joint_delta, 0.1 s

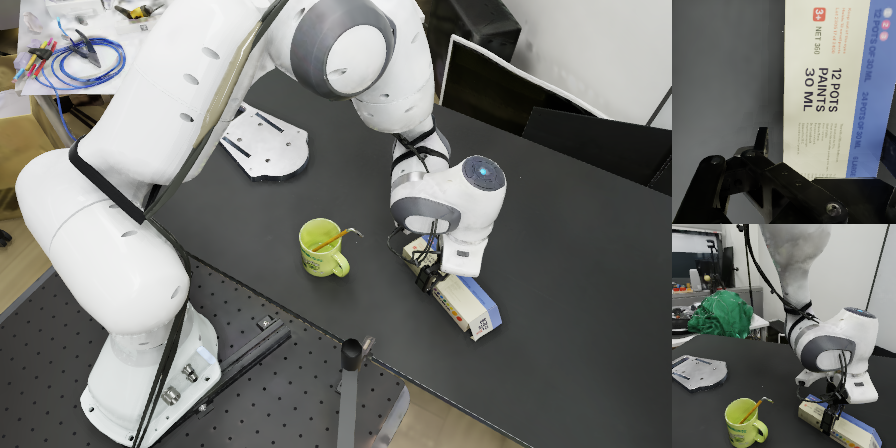R joints -17 49 -14 -120 40 164 50, 420 -313 25, -1 1 -100, 91 -42 -1, 87. Camera -144 -395 1010, 48 29 -83, 51 -86 0

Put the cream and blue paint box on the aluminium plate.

R502502498504499501502501
